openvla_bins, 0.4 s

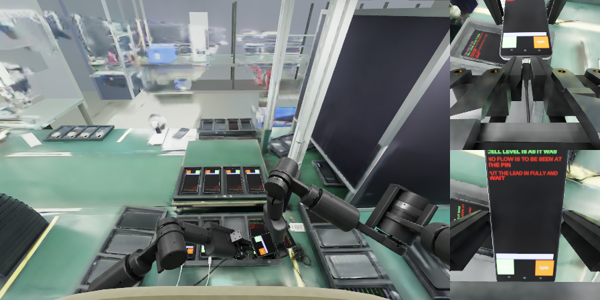R 183 351 689, 15 75 65, 26 60 -76, 74. L 84 352 656, 67 46 58, 25 60 -76, 9. Base. Camera 753, 0 -80 -61

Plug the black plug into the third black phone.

128 128 128 129 128 128 206 131 128 129 128 128 128 5 128 128 128
